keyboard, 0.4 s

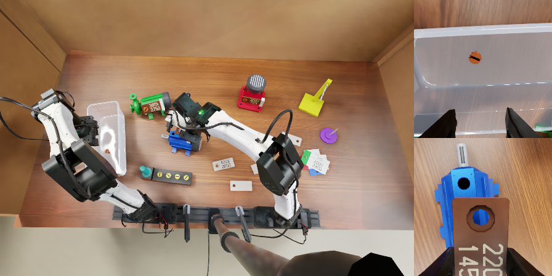R -81 802 335, -32 93 19, 34 -8 94, 40. L -422 779 297, 0 100 0, -14 0 99, 37. Camera 930, -1 93 36, 100 1 0

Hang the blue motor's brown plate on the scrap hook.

R> d49 r7 w7 i6 e9 j3 x10
